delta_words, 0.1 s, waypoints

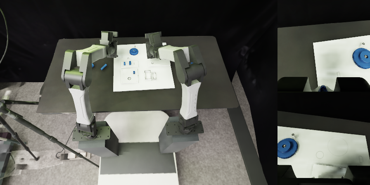R 79 786 685, -13 67 73, 98 -1 18, 32. L -170 780 681, 9 70 70, 99 -2 -11, 10. Camera 830, -1 89 46, 100 1 0

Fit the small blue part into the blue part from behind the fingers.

R right 64 up 18 near 19 tipaway 4 tipleft 1 open 1 L right 69 up 16 near 5 tipaway 3 tipright 1 close 10
